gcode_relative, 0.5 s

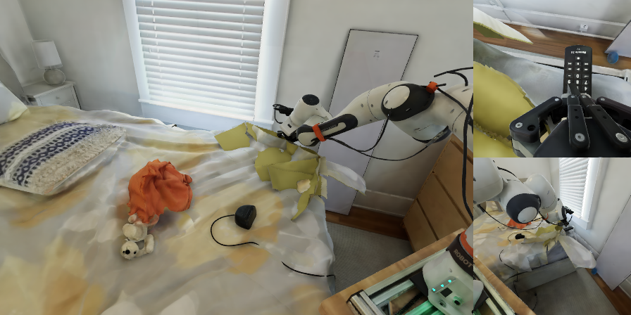R 858 -69 52, 47 -9 -88, -44 -88 -15, 0. Camera -68 646 712, 75 -35 -56, -40 -91 4

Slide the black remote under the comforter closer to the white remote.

G91 G1 X-1.0 Y-0.9 Z-22.3 A0.0 B0.1 C0.2 S0.5
